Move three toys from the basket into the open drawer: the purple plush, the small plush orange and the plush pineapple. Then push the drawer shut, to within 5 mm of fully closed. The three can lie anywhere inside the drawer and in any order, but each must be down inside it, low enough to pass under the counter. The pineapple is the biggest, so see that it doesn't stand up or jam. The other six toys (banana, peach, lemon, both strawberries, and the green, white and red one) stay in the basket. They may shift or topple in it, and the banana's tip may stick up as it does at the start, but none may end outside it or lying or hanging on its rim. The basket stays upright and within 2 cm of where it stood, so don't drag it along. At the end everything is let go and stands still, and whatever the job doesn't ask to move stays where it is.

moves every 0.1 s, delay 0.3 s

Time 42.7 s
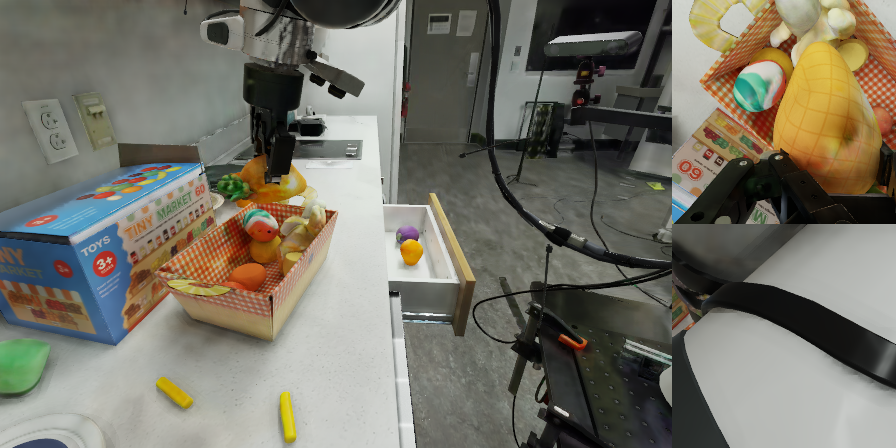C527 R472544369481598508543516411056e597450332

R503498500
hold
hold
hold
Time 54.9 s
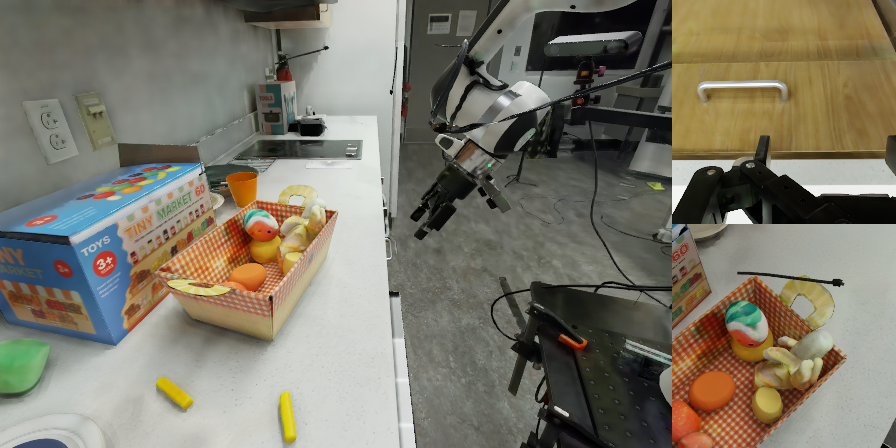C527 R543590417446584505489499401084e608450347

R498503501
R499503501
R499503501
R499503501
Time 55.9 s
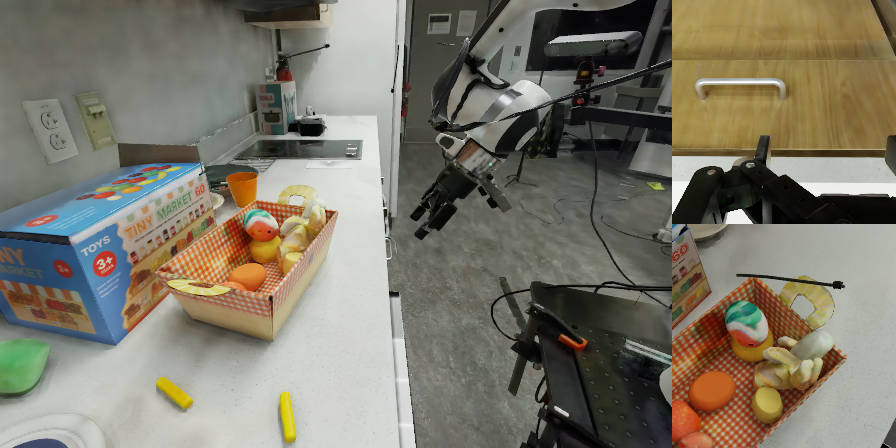C527 R542590416446584505490499400084e608450346

R499499503
R499500502
hold
hold
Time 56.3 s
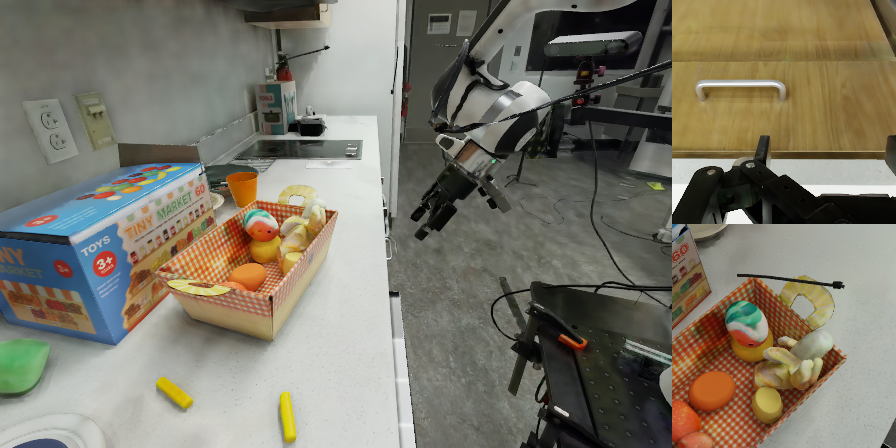C527 R542591417446584505490499400084e608450347

hold
hold
hold
hold
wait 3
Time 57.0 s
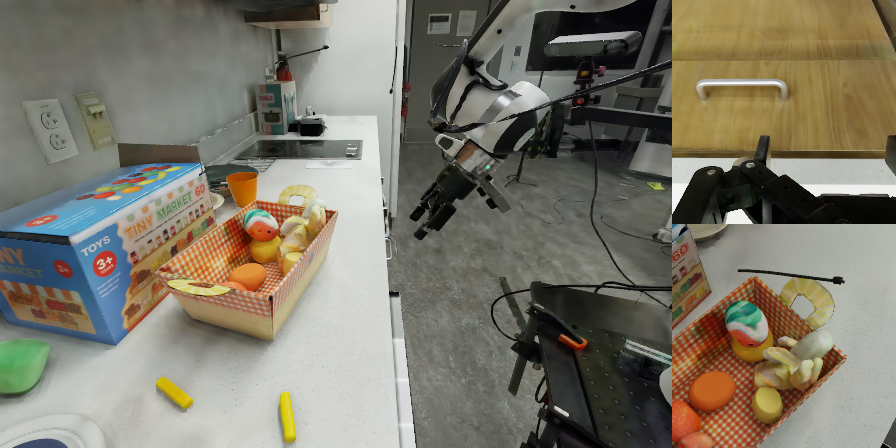C527 R542591417446584505490499400084e608450347

hold
hold
hold
hold
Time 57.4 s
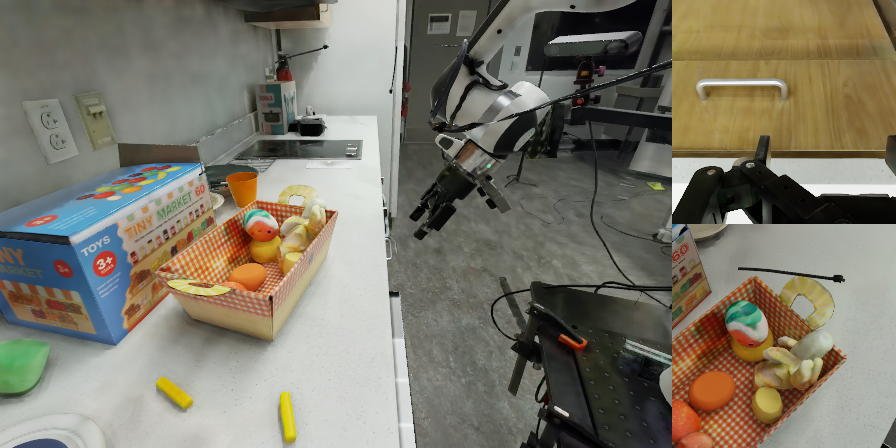C527 R542591417446584505490499401084e608450347

hold
hold
hold
hold
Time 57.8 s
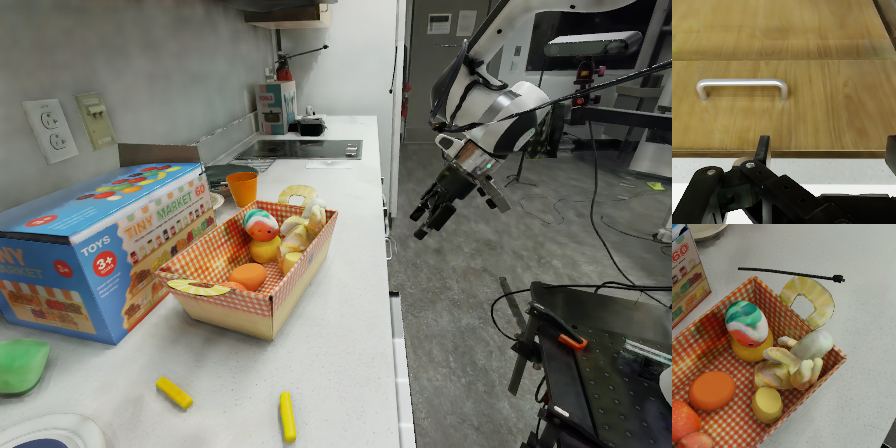C527 R542591417446584505490499401084e608450347

done
